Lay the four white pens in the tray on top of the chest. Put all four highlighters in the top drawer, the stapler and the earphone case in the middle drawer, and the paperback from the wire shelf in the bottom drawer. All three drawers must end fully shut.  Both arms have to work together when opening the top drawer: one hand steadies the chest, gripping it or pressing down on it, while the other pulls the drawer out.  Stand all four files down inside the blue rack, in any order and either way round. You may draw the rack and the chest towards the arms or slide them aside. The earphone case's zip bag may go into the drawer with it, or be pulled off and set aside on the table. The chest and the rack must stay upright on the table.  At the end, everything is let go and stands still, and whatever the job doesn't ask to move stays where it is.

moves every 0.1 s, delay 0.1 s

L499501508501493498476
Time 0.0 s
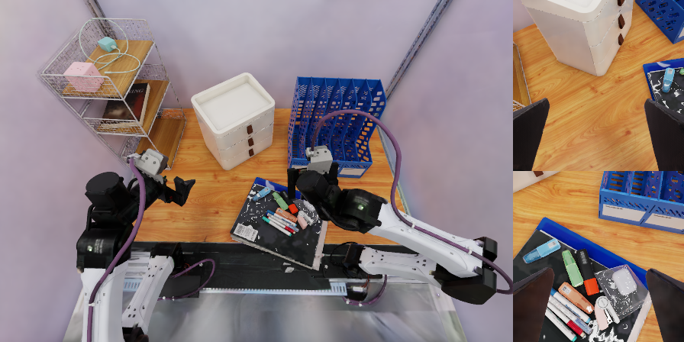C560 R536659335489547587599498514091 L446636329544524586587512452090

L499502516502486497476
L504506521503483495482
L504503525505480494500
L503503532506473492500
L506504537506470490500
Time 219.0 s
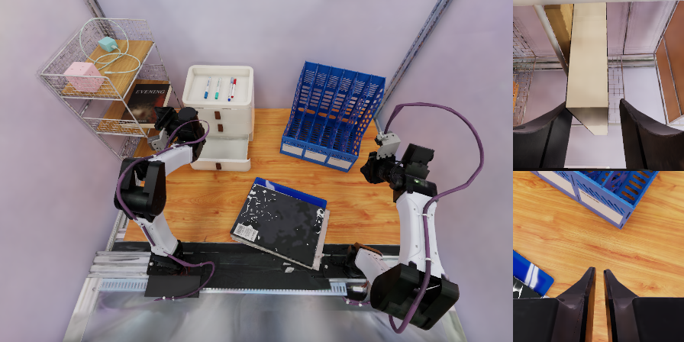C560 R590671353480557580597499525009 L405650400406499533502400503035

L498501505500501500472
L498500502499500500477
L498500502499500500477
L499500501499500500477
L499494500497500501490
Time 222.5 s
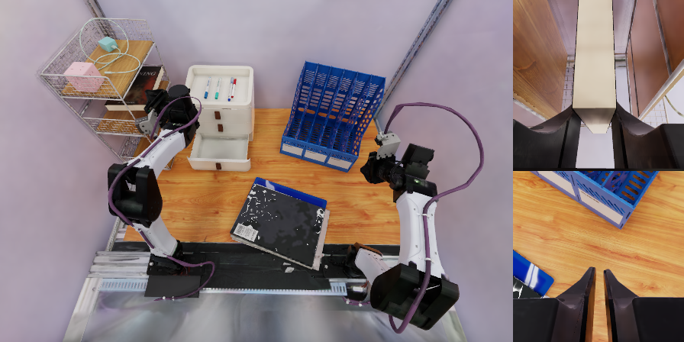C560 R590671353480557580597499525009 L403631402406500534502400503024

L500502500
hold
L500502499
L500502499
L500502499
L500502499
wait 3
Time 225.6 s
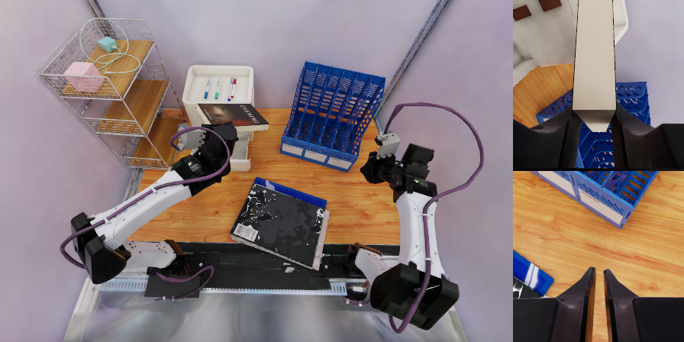C560 R590671353480557580597499525009 L475636371483524596537412529024

L494489491487523535490
L493483492489522534490
L493482493490523533490
L493484495490523534490
L493490497489523535490
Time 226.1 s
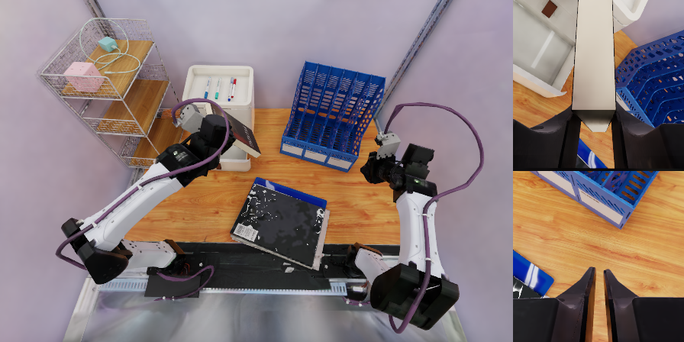C560 R590671353480557580597499525009 L474637366499543590579445527024

L493494498488523536490
L493494500489523536490
L492492502490523535490
L493489505494524535490
L493488508498524535490
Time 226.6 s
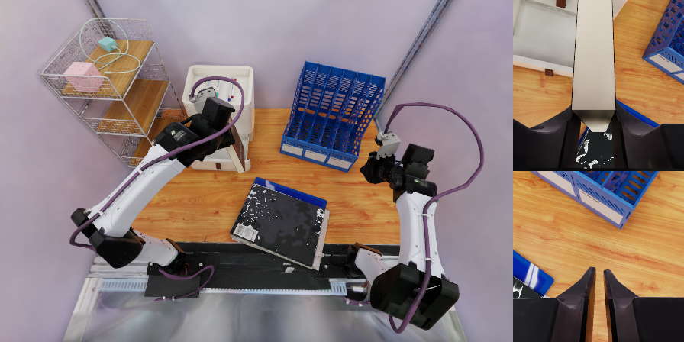C560 R590671353480557580597499525009 L475638364504560580598483507024

L493491509501525536490
L492493511503526537490
L493494512504527538490
L494494514504528538490
L496494515504528538490
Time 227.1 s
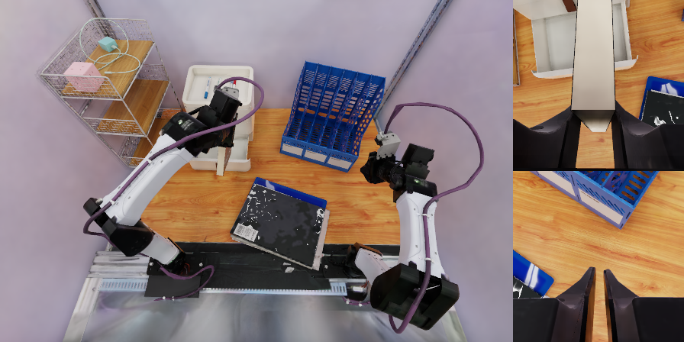C560 R590671353480557580597499525009 L473640365504565576596518479024

L498494515504529538490
L498495516505528538490
L497495516505528538490
L496497518505525537490
L496500521505523536490
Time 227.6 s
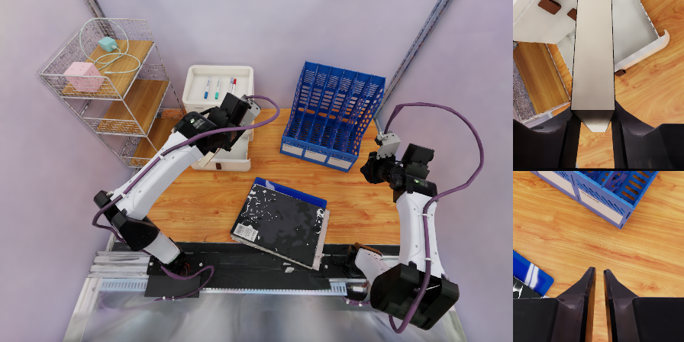C560 R590671353480557580597499525009 L473643367504568573570550449024

L495514528505518539490
L493527535505514543490
L492537540505511546490
L490539543505510548490
L488538539504508546490
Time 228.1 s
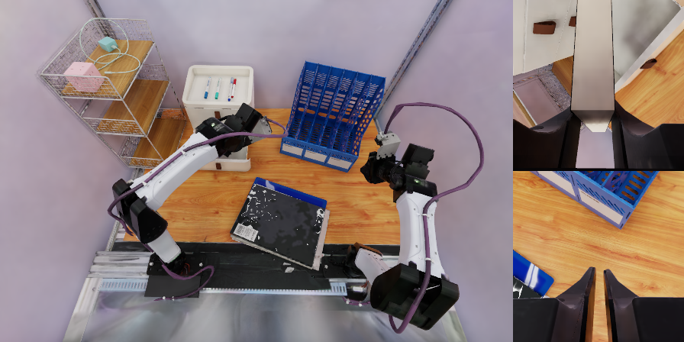C560 R590671353480557580597499525009 L473659374491572569527569433024

L485536534503507544490
L485517525505503533490
L485500518507501524490
L486484512508499516490
L486477510509498513490
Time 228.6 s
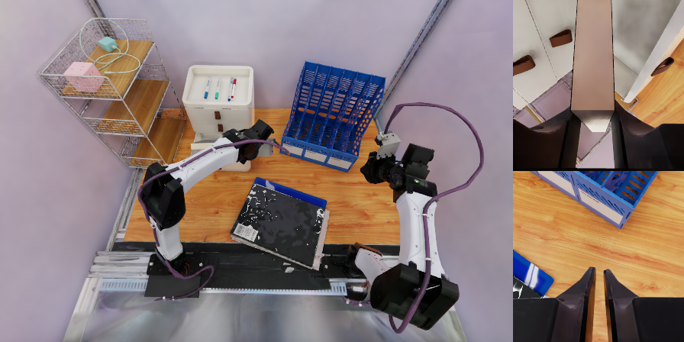C560 R590671353480557580597499525009 L473673381478571567502569428024

L485479508508498513490
L485480507508498512490
L486481507508497511490
L488484505507497509490
L489487503505496507490
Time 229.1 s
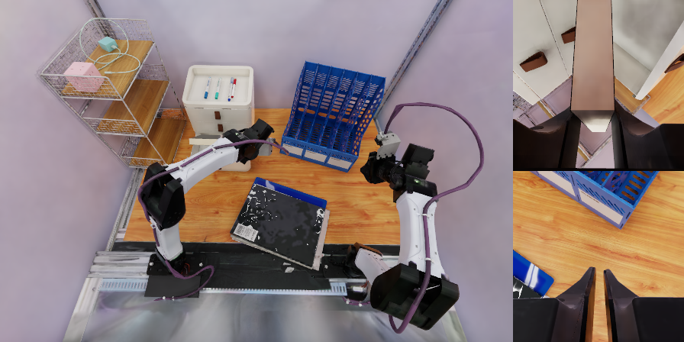C560 R590671353480557580597499525009 L472670382474566570496572431024

L491490502504497505490
L493493501503497503490
L496495501
L498497500
L499498500
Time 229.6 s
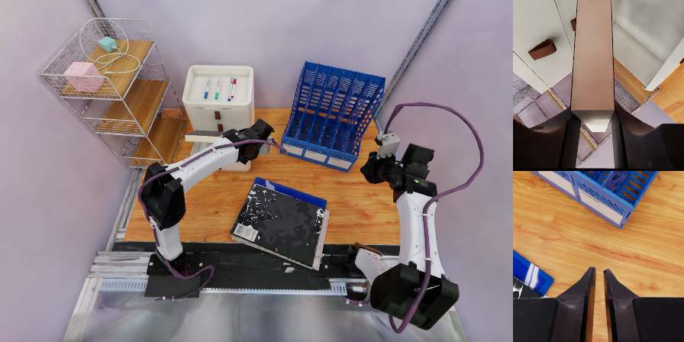C560 R590671353480557580597499525009 L469668383469562572494574433024

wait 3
L502510505500500497490
L503521510500500495490
L503530514500501495490
L503541517500501496490
L502550518499501498490
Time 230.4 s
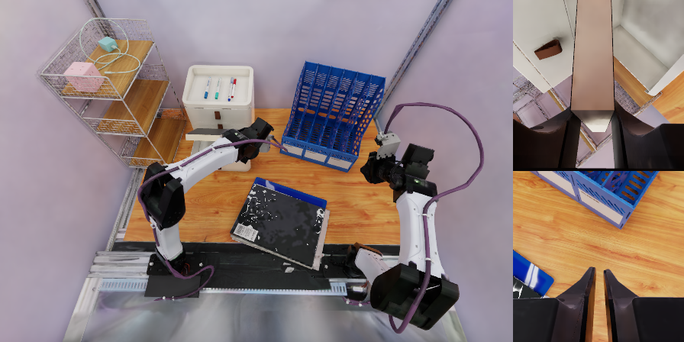C560 R590671353480557580597499525009 L470668385470560574497577436024

L504554518498502499490
L504550519499503500490
L505548522499504499490
L503541523498504499490
L504533523497504499490
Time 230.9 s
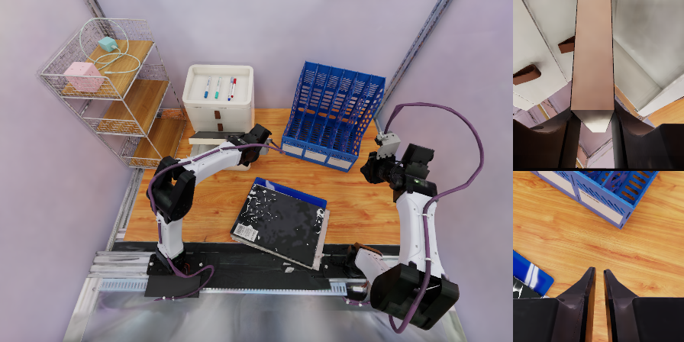C560 R590671353480557580597499525009 L468682391468559574496578437024

L505527525499504498490
L506524526499504497490
L508522522499504497490
L510520518499504496490
L509516513499504496490
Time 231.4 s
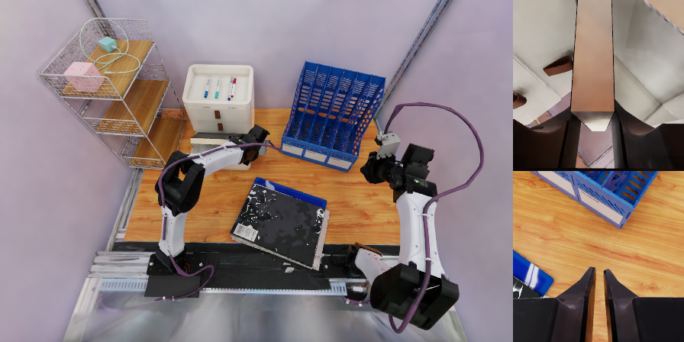C560 R590671353480557580597499525009 L467689398466558574495577437024

L508513509498504496490
L508510507498504496490
L508508507498504496490
L507509507498504496490
L507510506498504497490
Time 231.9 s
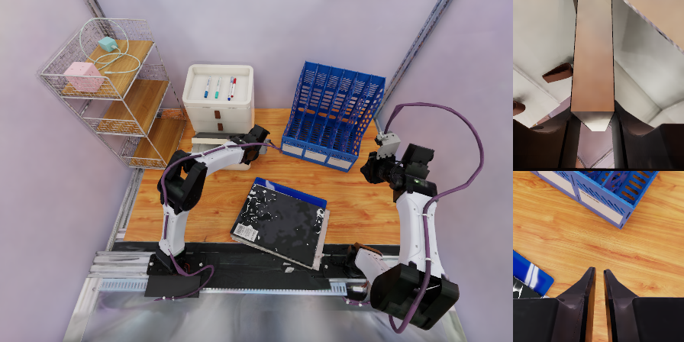C560 R590671353480557580597499525009 L468690399467558574496577437024

L506510505498504497490
L505508503499503498490
L504504502
L503501501
hold
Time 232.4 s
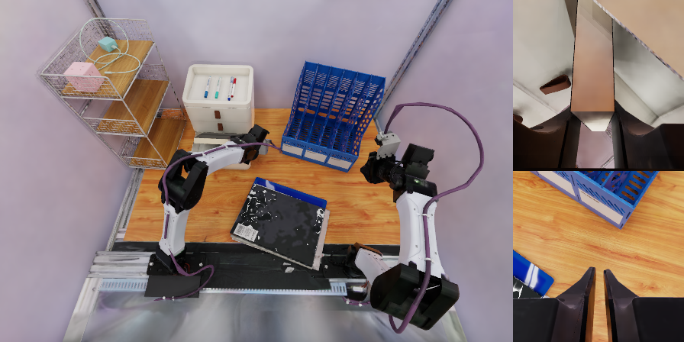C560 R590671353480557580597499525009 L469692400471561574496576436024

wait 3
L499501498
L499501498
L499501498
L499501498
L499501498
L501504497494507495522
L504507496488514490522
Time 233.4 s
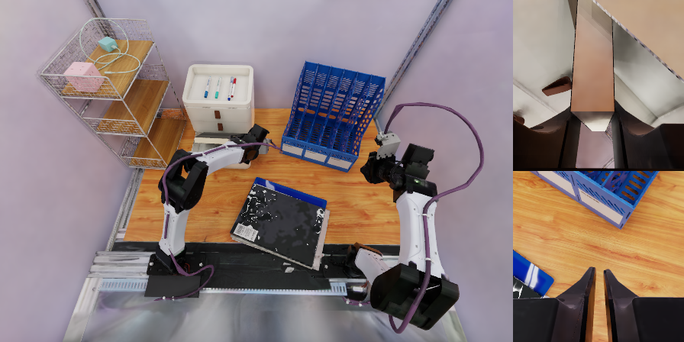C560 R590671353480557580597499525009 L470692400471560574496577436024

L503507493483519486521
L501504490480520482500
L497505484476517483513
L495513477471514487513
L497521473466510492510
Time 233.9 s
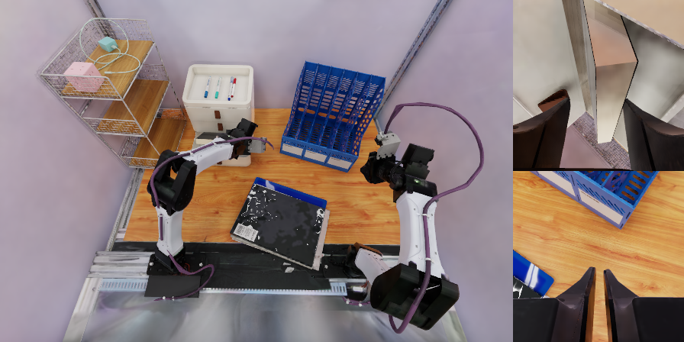C560 R590671353480557580597499525009 L468693401491573568495568427053

L501522474463506495500
L506523476465504496500
L504539471463503498500
L501547466464502499500
L502542469467501498500
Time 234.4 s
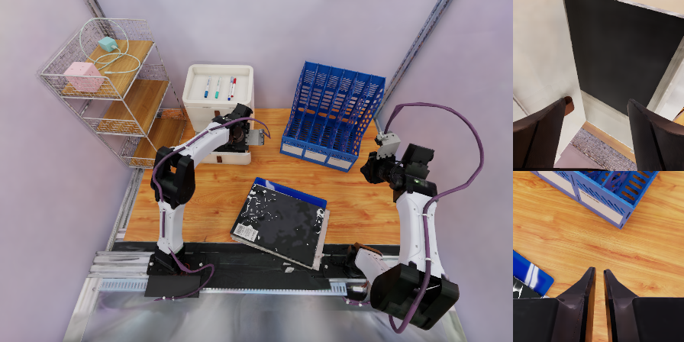C560 R590671353480557580597499525009 L469692402498586551494551414058

L502530472474500497500
L501521474479499496500
L500520472482499497500
L500520474483499497500
L500520476485499497500
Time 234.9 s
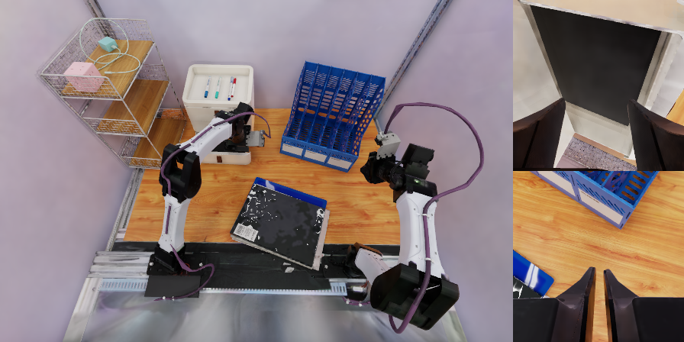C560 R590671353480557580597499525009 L469696401498592539492539408058

L500520477485499497500
L500519478487498497500
L499515481489499498500
L499509485492499499500
L499506488494500500500
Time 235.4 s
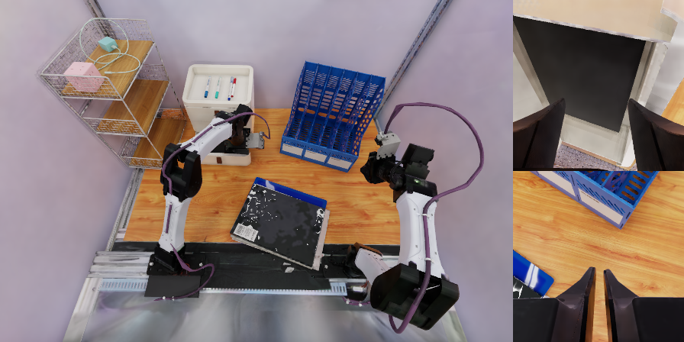C560 R590671353480557580597499525009 L469699397501595531495531405058

L499504492496500501500
L500502496
hold
hold
L501497502
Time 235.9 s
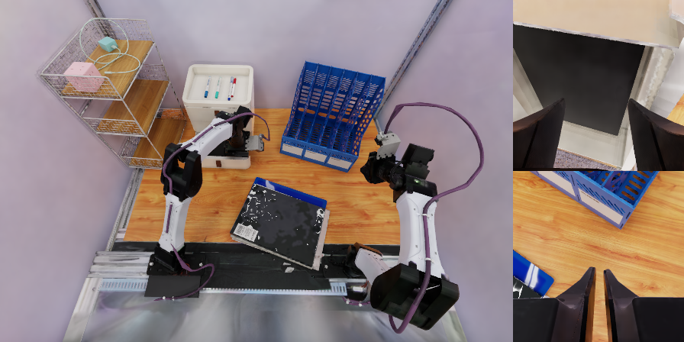C560 R590671353480557580597499525009 L469701394500596526495526404058

L501497503
L501497503
L500497503
L500497503
L500497503
L500497503
L501485503507500499483
L501473502512500498483
L501461499517500497460
L502450495520500497468
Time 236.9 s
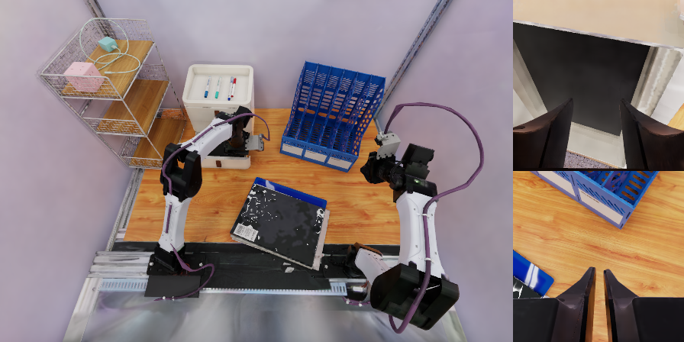C560 R590671353480557580597499525009 L468700395500596529495529404038

L501451489523502495477
L498461484524503495500
L490477474523503496500
L487484473523503497500
L487487476525505496500
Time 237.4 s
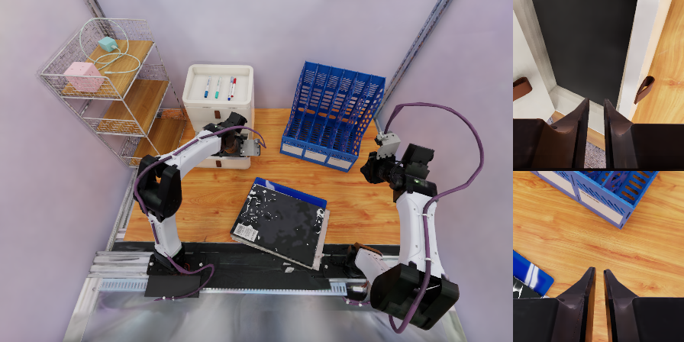C560 R590671353480557580597499525009 L464691384503587549495549413011

L488486480527506496500
L481498490525508496500
L474510499523509497500
L471522510517508498500
L471528516512506499500
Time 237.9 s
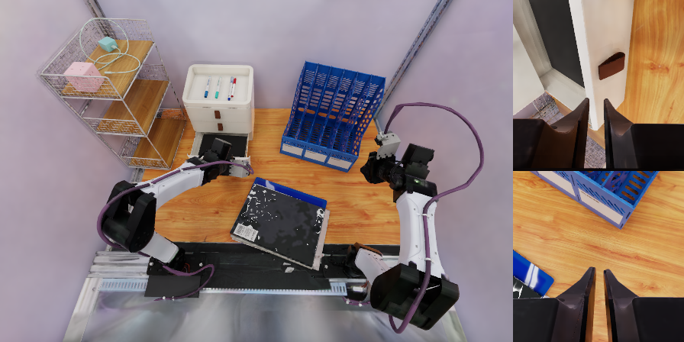C560 R590671353480557580597499525009 L453697374507577564490564424011

L486517529509505498500
L500511537506505498500
L507506546505505499500
L509497556507504498500
L510488564511504497500
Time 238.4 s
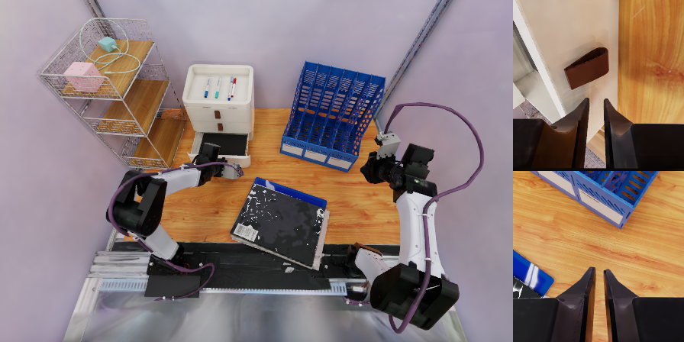C560 R590671353480557580597499525009 L448706383507576564488564424011

L509487566511503497500
L508488561511503497500
L508489556510503497500
L507490546509503497500
L506491539507503498500
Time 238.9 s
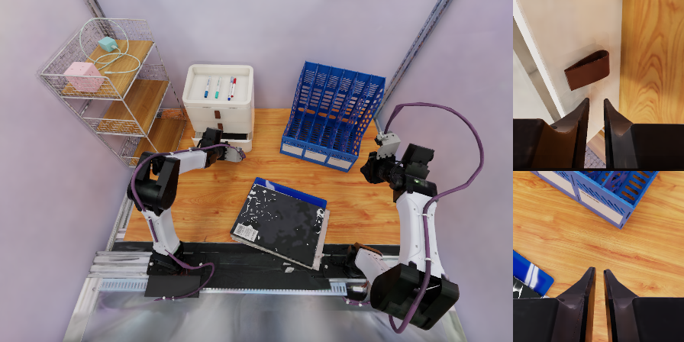C560 R590671353480557580597499525009 L449706405508572569490570429011

L505491531506503498500
L504492525505503498500
L503493520504503499500
L503495518504503499500
L502496513503502499500
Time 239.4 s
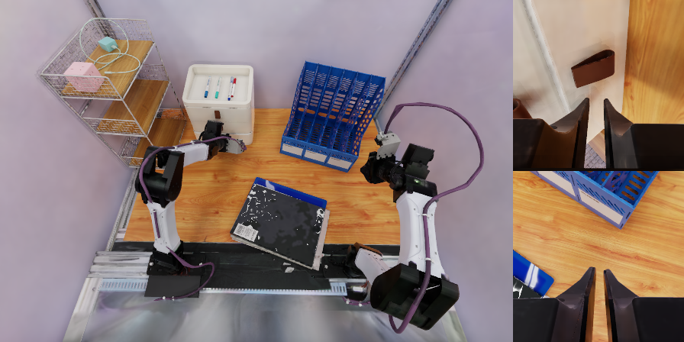C560 R590671353480557580597499525009 L450704413509569572490572432011

L502497509502502499500
L500494491500502499500
L498492476499502500500
L497476469497502500500
L497459466496502501500
